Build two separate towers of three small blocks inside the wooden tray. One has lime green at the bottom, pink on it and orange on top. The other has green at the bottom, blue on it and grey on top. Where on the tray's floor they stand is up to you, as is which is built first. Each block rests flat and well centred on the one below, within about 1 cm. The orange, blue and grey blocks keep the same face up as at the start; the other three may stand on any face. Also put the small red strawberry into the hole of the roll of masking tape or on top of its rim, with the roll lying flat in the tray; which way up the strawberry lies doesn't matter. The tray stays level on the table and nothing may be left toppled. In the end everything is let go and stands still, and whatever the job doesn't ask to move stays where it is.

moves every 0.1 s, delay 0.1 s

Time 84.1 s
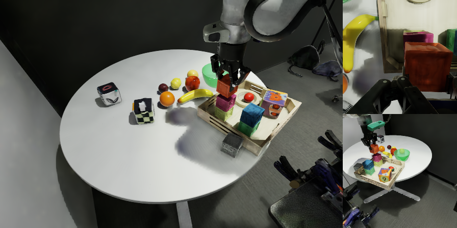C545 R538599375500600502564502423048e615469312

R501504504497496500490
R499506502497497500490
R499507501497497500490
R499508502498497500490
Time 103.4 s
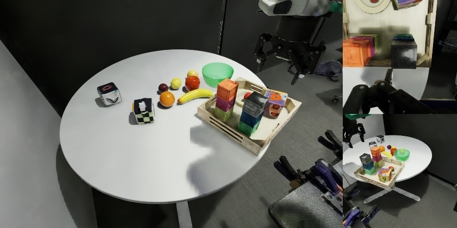C545 R564578353500600500566500425088e623456266

R501497499
R501498500
hold
hold
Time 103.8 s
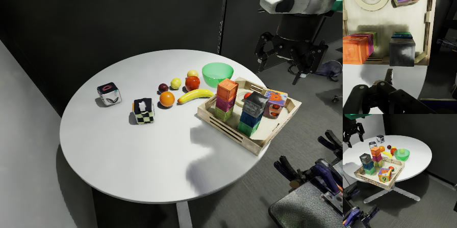C545 R564578352500600499567500426088e623456265

hold
hold
hold
hold
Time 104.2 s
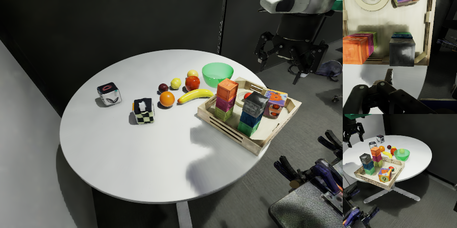C545 R564578352500600499567500426088e623456265

hold
hold
hold
hold
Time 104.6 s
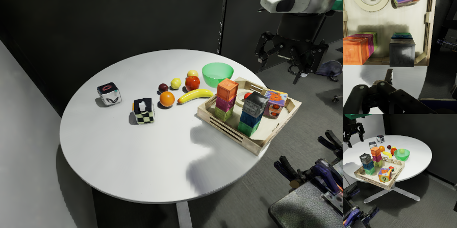C545 R564578352500600499567500426088e623456265

hold
hold
hold
hold
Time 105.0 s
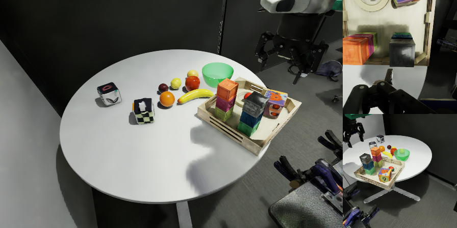C545 R564578352500600499567500426088e623456265

done
